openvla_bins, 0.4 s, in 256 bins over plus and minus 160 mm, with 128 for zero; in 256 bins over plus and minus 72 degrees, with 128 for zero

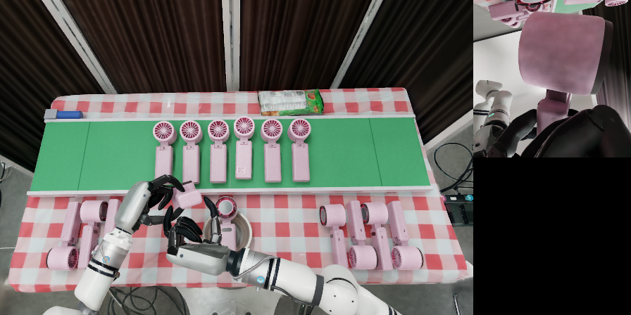R -93 93 604, -15 -71 68, -96 27 8, 65, tips -33 88 123, -47 140 135, -42 84 79, -49 82 58, -69 84 49. L -117 92 675, 100 -5 4, -5 -99 14, 30, tips 15 98 112, 36 122 138, 40 86 94, 46 86 65, 62 90 52. Camera 889, 0 -37 -93

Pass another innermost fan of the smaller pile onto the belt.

127 122 131 128 128 128 67 129 131 125 128 122 127 128 128 128 128 128 128 128 128 128 128 127 126 128 128 128 18 128 128 128 128 128 128 128 128 128 128 128 128 128 128 128
